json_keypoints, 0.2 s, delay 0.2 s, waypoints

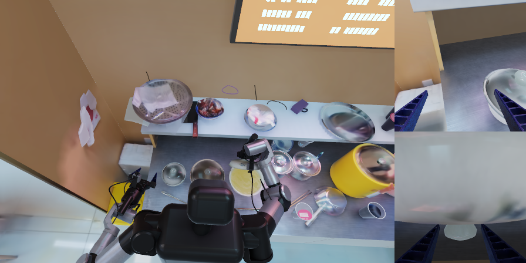R 503 -287 115, 17 0 -99, -1 100 0, 64. L 343 329 176, 94 -23 -27, -25 -97 -1, 103. Camera -96 19 1336, 54 2 -84, 5 -100 1
{"right": {"points": [482.6, -287.2, 233.6, 503.2, -329.0, 115.4, 502.6, -245.3, 115.3]}, "left": {"points": [230.6, 356.5, 208.2, 327.7, 268.7, 175.3, 358.0, 388.3, 177.0]}}

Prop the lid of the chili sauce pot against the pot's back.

{"right": {"points": [482.6, -286.9, 236.7, 504.3, -328.5, 118.4, 503.2, -244.0, 118.7]}}
